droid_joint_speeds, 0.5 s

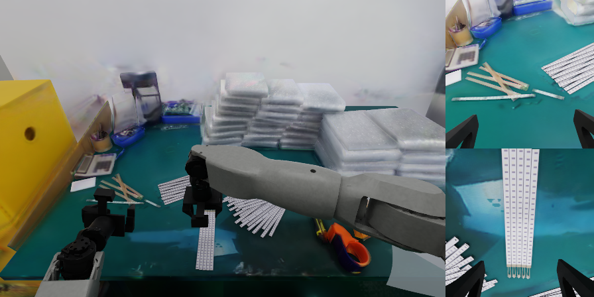R joints -74 -13 87 77 18 26 85, 595 116 128, 0 -1 -100, 0 100 -1, 68. L joints -7 16 11 -114 7 37 6, 599 379 156, 95 6 -32, 1 -99 -15, 89. Torso joints -345. Base. Camera 153 59 692, 82 0 -58, 0 -100 0

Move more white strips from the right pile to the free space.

done
